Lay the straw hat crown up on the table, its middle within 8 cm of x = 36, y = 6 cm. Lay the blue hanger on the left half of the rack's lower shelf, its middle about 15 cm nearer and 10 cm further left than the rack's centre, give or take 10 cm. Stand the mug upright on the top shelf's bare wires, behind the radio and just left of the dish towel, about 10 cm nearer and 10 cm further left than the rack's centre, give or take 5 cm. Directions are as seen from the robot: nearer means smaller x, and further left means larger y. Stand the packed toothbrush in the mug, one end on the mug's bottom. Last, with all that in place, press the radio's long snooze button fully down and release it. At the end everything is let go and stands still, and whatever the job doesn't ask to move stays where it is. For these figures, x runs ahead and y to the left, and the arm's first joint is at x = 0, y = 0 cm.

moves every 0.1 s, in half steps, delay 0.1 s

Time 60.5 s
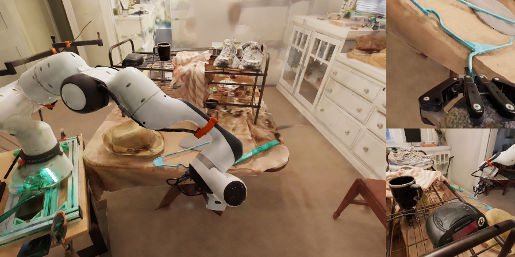C535 R516672405485564575582466546007e432561390

R502502499500500500493
R493482498500496503493
R486462496498490504493
R458432494495476510493
R428402494492464515493
R401380499492454518493
R384368504492452521493
R369370514493452519493
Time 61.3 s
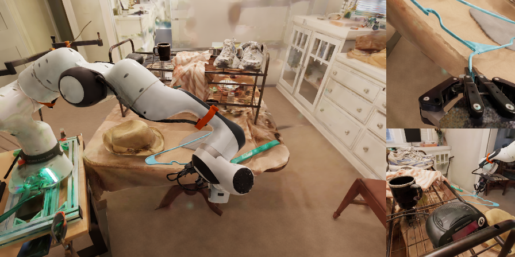C535 R508660405468566568573472562007e431556392

R393404514498466515493
R384410519499468514493
R385422527499474511493
R380426531501476510493
R381424538501480507493
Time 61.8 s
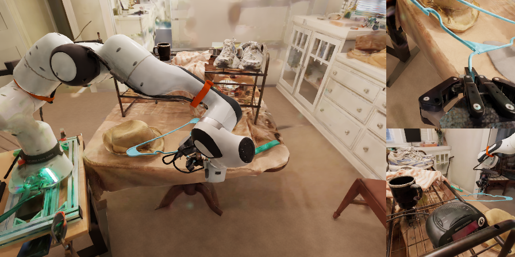C535 R495648408453566559563478575007e427544397

R403436529500484506493
R404440533500488503493
R405444538500490500493
R404448542499492498493
R420458530497492497493
